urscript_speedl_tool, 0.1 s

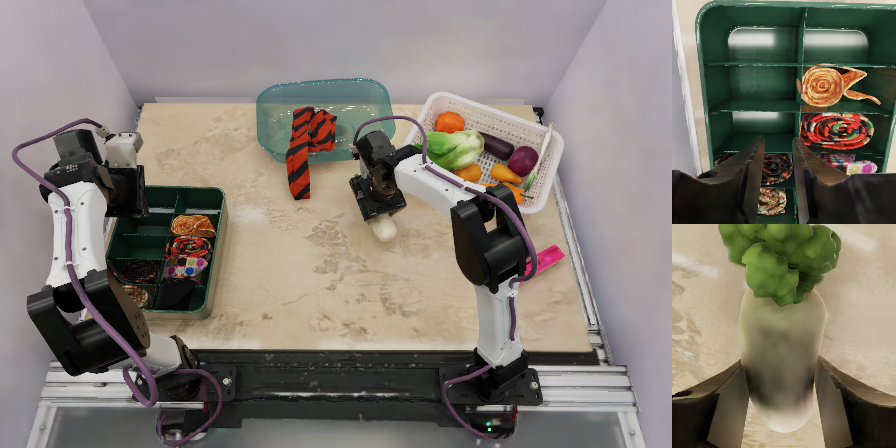R 102 924 532, -10 96 28, 93 0 36, 50. L -401 799 472, 1 86 51, 100 0 0, 24. Camera 977, 0 88 48, 100 0 0

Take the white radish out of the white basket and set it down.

speedl(in_tool([0.002, 0.000, 0.006, 0.00, 0.00, 0.00]), a=5) # right
rq_move(145) # right
speedl(in_tool([0.000, 0.000, 0.000, 0.00, 0.00, 0.00]), a=5) # left
rq_move(182) # left
